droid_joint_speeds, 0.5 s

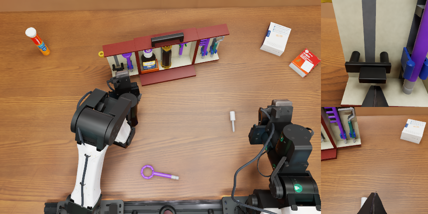R joints -1 30 23 -23 -2 0, 257 -252 191, 87 1 -49, 0 -100 -2, 0. L joints -21 133 38 81 -31 -8, 452 164 35, 96 18 -22, 18 -98 1, 0. Camera 31 36 919, 32 -1 -95, -3 -100 0

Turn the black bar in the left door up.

[0.00, 0.00, 0.00, 0.00, 0.00, 0.00, 1.00, -0.04, -0.16, -0.04, -0.13, -0.05, -0.03, 1.00]
